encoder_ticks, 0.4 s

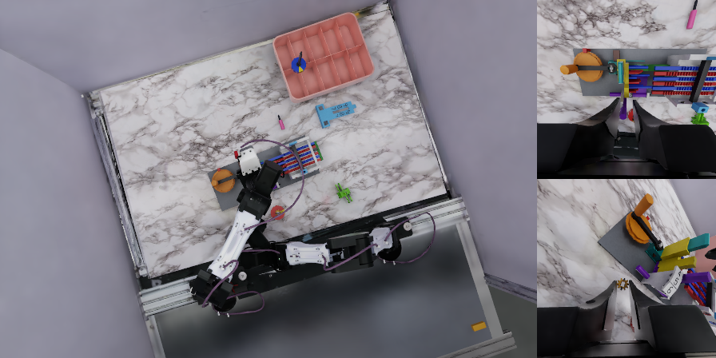R joints 81 122 69 11 50 -3, 197 140 45, 82 36 -44, 56 -64 52, 22. L joints -43 99 84 -54 -21 -46, 303 74 143, 50 4 -87, 10 -99 1, 22. Camera 228 49 1462, 5 -1 -100, -29 -96 0
2975,3431,2837,2176,2615,2015,22,1553,3177,3005,1435,1805,1530,22

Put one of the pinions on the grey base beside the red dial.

2971,3363,2851,1981,2442,1654,0,1553,3177,3005,1435,1805,1530,22
